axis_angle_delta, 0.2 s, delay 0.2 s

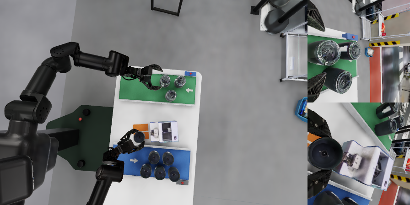R 470 130 107, 58 40 -71, 57 -82 1, 69. L 574 498 126, 82 2 -57, 2 -100 0, 94. Camera 542 259 1283, -2 8 -100, 99 11 -1

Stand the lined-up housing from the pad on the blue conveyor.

right position: 0.7 -4.2 2.9; rotation: 0.05 0.00 -1.00 17.7; gripper: 2.8
left position: 1.7 -0.2 -1.8; rotation: -0.66 0.73 -0.17 0.3; gripper: 9.4
